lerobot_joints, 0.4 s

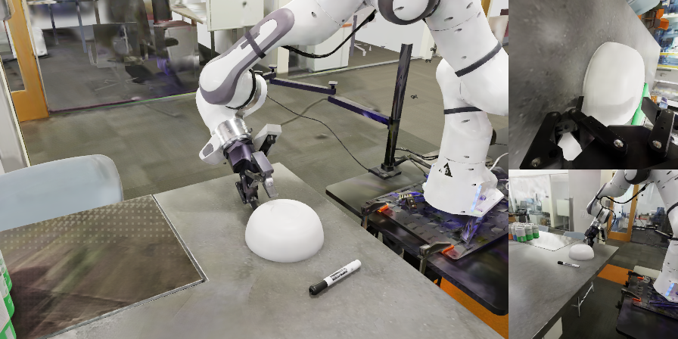R joints -17 35 -15 -104 53 93 -60, 534 -96 44, -1 83 -56, -2 56 83, 88. Camera 984 602 582, -45 -76 -47, -86 51 0
{"j1.pos": -16.8, "j2.pos": 35.1, "j3.pos": -15.1, "j4.pos": -104.0, "j5.pos": 53.1, "j6.pos": 93.2, "j7.pos": -60.4, "grip.pos": 99}

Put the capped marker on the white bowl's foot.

{"j1.pos": -11.9, "j2.pos": 25.0, "j3.pos": -18.8, "j4.pos": -108.3, "j5.pos": 44.6, "j6.pos": 100.4, "j7.pos": -53.4, "grip.pos": 100}
